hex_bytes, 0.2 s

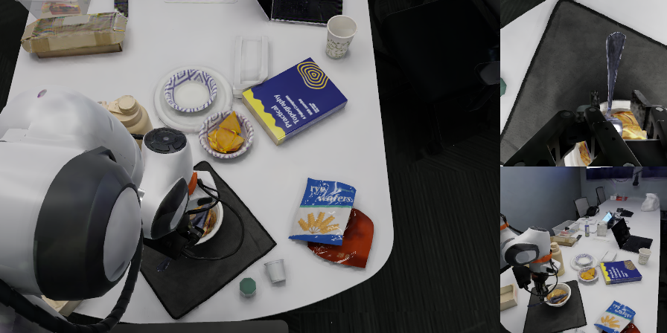R -169 956 289, -9 97 -21, -89 1 46, 36. Camera 1087, 0 90 45, 100 0 0

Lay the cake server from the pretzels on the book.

8017FF881800800800963
